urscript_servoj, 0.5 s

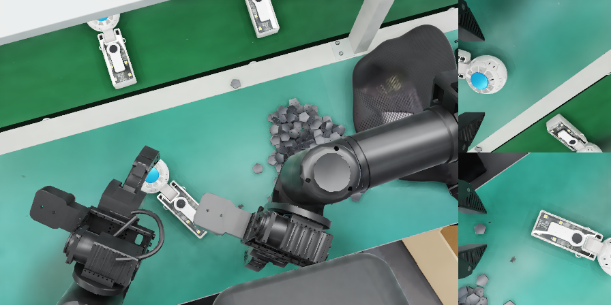R joints -52 -33 86 -129 -135 50 -83, 169 -14 46, 0 13 -99, 82 -57 -8, 43. L joints 24 25 -9 -146 104 11 83, 316 148 70, 40 -21 -89, 68 -58 44, 93. Camera 157 40 1043, 17 -4 -98, -25 -97 0
servoj([-0.9147, -0.5837, 1.4955, -2.2484, -2.3648, 0.8701, -1.4439]) # right
rq_move(154) # right
servoj([0.4247, 0.4310, -0.1524, -2.5450, 1.8179, 0.1884, 1.4511]) # left
rq_move(34) # left

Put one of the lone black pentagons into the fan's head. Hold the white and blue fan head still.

servoj([-1.0186, -0.5243, 1.6184, -2.2137, -2.3973, 0.7836, -1.4474]) # right
rq_move(184) # right
servoj([0.4103, 0.4563, -0.1973, -2.5072, 1.8002, 0.1514, 1.4191]) # left
rq_move(45) # left
